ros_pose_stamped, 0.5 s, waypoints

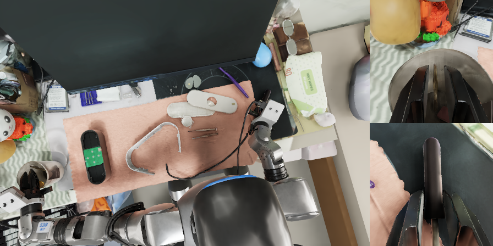R 215 -240 7, 62 -44 -64, -58 -81 -1, 20. L 167 530 103, 88 23 -41, 25 -97 1, 15. Camera 165 55 750, 8 -2 -100, -22 -98 0
right_pose: {position: {x: 0.2146, y: -0.2399, z: 0.0075}, orientation: {x: 0.863, y: -0.278, z: 0.403, w: 0.127}}
right_gripper: {position: 0.0196}
left_pose: {position: {x: 0.1671, y: 0.5302, z: 0.1033}, orientation: {x: -0.833, y: -0.110, z: -0.538, w: 0.067}}
left_gripper: {position: 0.0149}

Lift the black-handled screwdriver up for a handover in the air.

right_pose: {position: {x: 0.2158, y: -0.2294, z: 0.0295}, orientation: {x: 0.866, y: -0.260, z: 0.412, w: 0.112}}
right_gripper: {position: 0.0000}
left_pose: {position: {x: 0.1225, y: 0.5040, z: 0.1434}, orientation: {x: -0.835, y: -0.106, z: -0.537, w: 0.057}}
left_gripper: {position: 0.0158}
